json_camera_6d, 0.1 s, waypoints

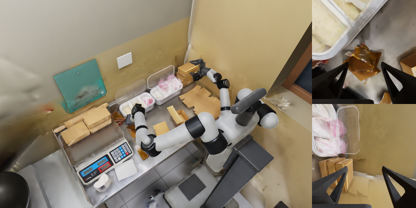R 242 -250 1466, -78 -32 54, -13 -76 -64, 89. L -126 133 1434, 6 39 92, 98 13 -12, 85. Camera 1251, 1 -63 -78
{"right": {"position": [0.242, -0.250, 1.466], "rotation": [-0.614, 0.565, -0.550, -0.127, -0.759, -0.638], "gripper": 0.089}, "left": {"position": [-0.126, 0.133, 1.434], "rotation": [0.164, -0.911, 0.379, 0.984, 0.127, -0.122], "gripper": 0.085}}

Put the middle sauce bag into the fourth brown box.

{"right": {"position": [0.242, -0.250, 1.466], "rotation": [-0.613, 0.570, -0.547, -0.137, -0.759, -0.637], "gripper": 0.090}, "left": {"position": [-0.129, 0.134, 1.439], "rotation": [0.168, -0.913, 0.372, 0.984, 0.133, -0.118], "gripper": 0.085}}
